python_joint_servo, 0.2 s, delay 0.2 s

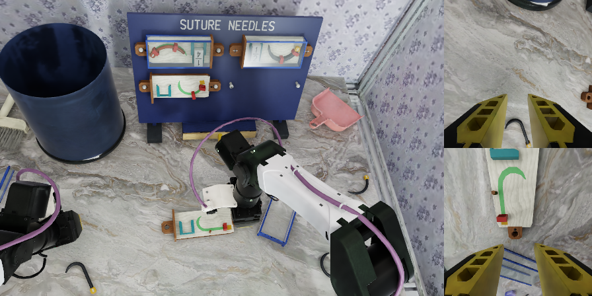R joints 29 107 78 -60 -1 -68, 296 -137 59, 0 0 -100, 99 11 0, 44. L joints -12 66 34 -31 2 -26, 255 253 61, 43 -11 -89, 21 -95 22, 28. Camera -1 2 841, 51 -11 -85, -4 -99 11
right.servo_j([0.513, 1.863, 1.353, -1.054, -0.009, -1.184])
right.gripper.move(0.044)
left.servo_j([-0.205, 1.151, 0.586, -0.535, 0.037, -0.450])
left.gripper.move(0.028)

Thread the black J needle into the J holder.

right.servo_j([0.515, 1.825, 1.351, -1.092, -0.010, -1.184])
left.servo_j([-0.497, 1.220, 0.747, -1.016, 0.004, -0.957])
left.gripper.move(0.027)
